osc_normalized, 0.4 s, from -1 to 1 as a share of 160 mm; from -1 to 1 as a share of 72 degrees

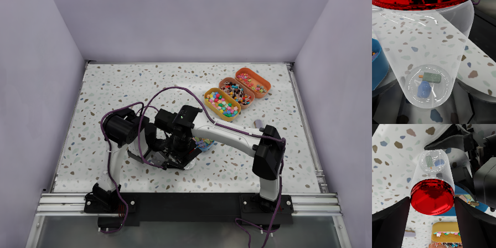R 168 13 146, -13 12 -98, 70 71 0, 64. L 179 12 22, -40 -92 -2, -92 40 -2, 71. Camera -170 11 974, 48 0 -88, 0 -100 0

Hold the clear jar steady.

[0.046, -0.003, -0.001, -0.005, 0.008, -0.481, -0.24, -0.003, 0.003, -0.003, 0.009, 0.010, 0.002, -0.50]
